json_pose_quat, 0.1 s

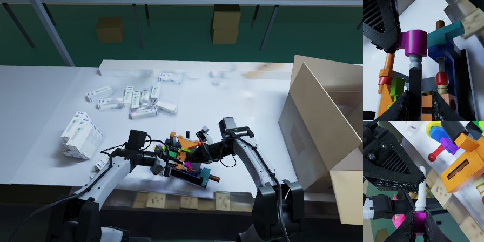R 288 -28 204, -8 85 -53, 37 -46 -80, 9. L 286 36 177, 13 -88 -45, -75 21 -62, 22. Camera -53 -8 872, 62 3 -78, 4 -100 -1
{"right": {"position": [0.288, -0.028, 0.204], "rotation": [0.483, -0.854, -0.186, -0.057], "gripper": 0.009}, "left": {"position": [0.286, 0.036, 0.177], "rotation": [0.168, 0.386, -0.760, 0.495], "gripper": 0.022}}

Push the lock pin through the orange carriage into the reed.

{"right": {"position": [0.289, -0.029, 0.205], "rotation": [0.481, -0.855, -0.186, -0.059], "gripper": 0.000}, "left": {"position": [0.285, 0.052, 0.192], "rotation": [0.167, 0.381, -0.758, 0.502]}}
